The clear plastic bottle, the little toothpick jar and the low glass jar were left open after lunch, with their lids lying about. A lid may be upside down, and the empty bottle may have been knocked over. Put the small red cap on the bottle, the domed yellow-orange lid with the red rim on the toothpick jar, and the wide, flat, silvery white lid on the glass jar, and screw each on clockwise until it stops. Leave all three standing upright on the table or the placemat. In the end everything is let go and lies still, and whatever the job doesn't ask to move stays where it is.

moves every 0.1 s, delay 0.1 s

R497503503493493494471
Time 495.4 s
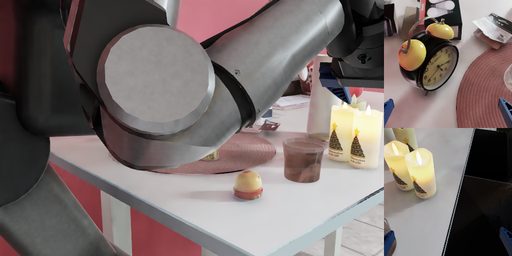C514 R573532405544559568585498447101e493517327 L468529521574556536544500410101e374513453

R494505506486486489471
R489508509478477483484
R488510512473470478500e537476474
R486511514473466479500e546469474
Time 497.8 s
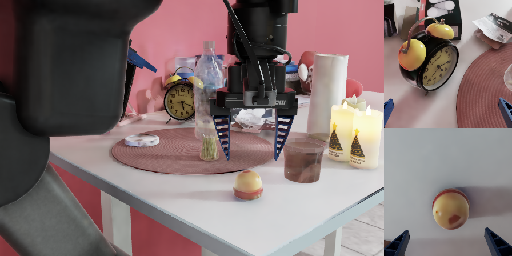C514 R522555408500600501400500501072e556478351 L468529521574556536544500410101e374513453

R498500500e503492505
R502500500
hold
hold
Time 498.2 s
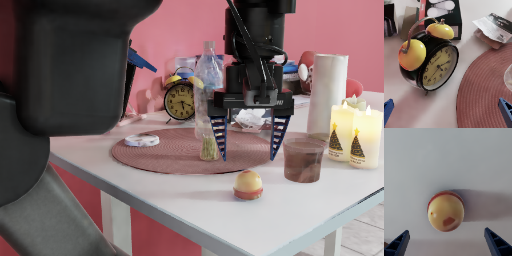C514 R521555408500600500400500497072e557477353 L468529521574556536544500410101e374513452

hold
R501514501 L507505487501503496469
R501527501 L514510475502505493469
R498531498 L521519457501508489482
R498530498e500504506 L527521447503510485500
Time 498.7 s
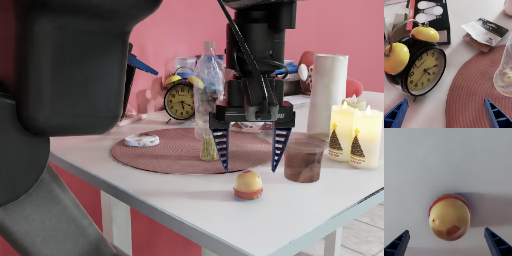C514 R522563409500600501400500497072e557479354 L474532511582546532536502407071e374513442

R498522498e503496508 L525525442501508486500
R501512499 L524524442500507487500e489484470
R501505501500500499460 L522523440500507488500e486482481
R500502500500500499460 L518525437500507490500
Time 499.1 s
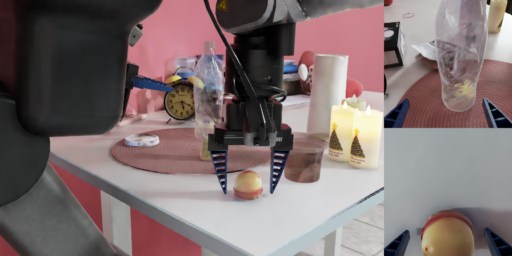C514 R522569408500600500400500497065e557480355 L484539491593528525526501403071e374510426

R499500500500500500475e504490506 L516521437500505491500
R499500500500500500486e505487508 L515520436500503492500
R501499500500500500486e503493504 L509512463498501496500e504495485
R500500500500500500486 L506508473498501497500e499496495
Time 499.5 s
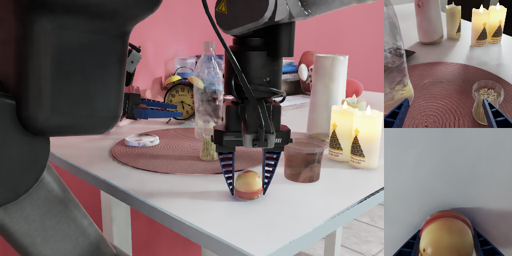C514 R521569409500600500400500497047e558477357 L490547467597517519519501402071e377507414

Re501496502 L504505481501502498500e499498499
Re502495503 L502503491e496499504
L504505481500501498500
L506506475501502497500
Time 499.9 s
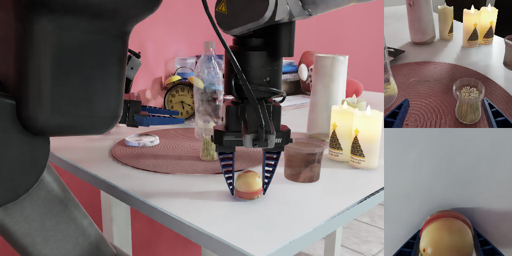C514 R521569409500600500400500497047e558477358 L492549460597514517518501402071e376506414

L505506480499501497500
L502503491e498500503
Re502493503 L500502497e493500508
Re502493503 L500501498
